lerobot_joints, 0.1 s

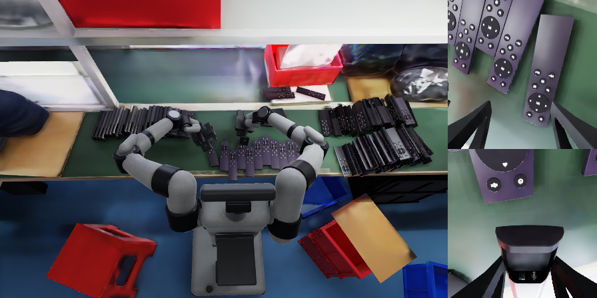R joints -53 30 -64 -76 -61 -34 -39, 513 -78 57, 27 20 -94, 9 97 23, 41. L joints -54 46 -65 -87 -27 -42 -48, 416 82 99, -7 -42 -91, -32 87 -38, 58. Camera -184 47 1194, 45 -3 -89, -4 -100 1
{"right_j1.pos": -53.0, "right_j2.pos": 30.0, "right_j3.pos": -64.4, "right_j4.pos": -75.8, "right_j5.pos": -61.4, "right_j6.pos": -34.4, "right_j7.pos": -39.4, "right_grip.pos": 46, "left_j1.pos": -53.8, "left_j2.pos": 46.0, "left_j3.pos": -65.4, "left_j4.pos": -87.3, "left_j5.pos": -27.4, "left_j6.pos": -42.0, "left_j7.pos": -47.9, "left_grip.pos": 64}

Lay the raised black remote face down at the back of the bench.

{"right_j1.pos": -53.0, "right_j2.pos": 25.9, "right_j3.pos": -66.5, "right_j4.pos": -72.9, "right_j5.pos": -67.9, "right_j6.pos": -32.6, "right_j7.pos": -42.7, "right_grip.pos": 34, "left_j1.pos": -55.0, "left_j2.pos": 44.0, "left_j3.pos": -67.6, "left_j4.pos": -88.6, "left_j5.pos": -30.6, "left_j6.pos": -38.2, "left_j7.pos": -51.7, "left_grip.pos": 64}
